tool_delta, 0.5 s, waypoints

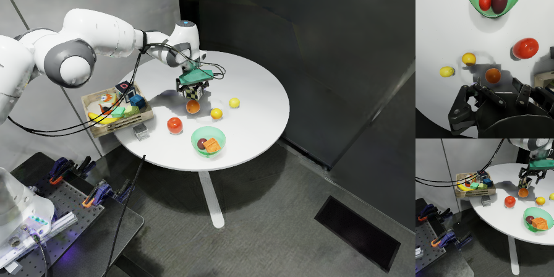R -69 717 897, 4 100 4, -97 4 -22, 88. Camera 853, 0 75 66, 100 0 0

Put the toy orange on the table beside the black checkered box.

R502504504500500500499
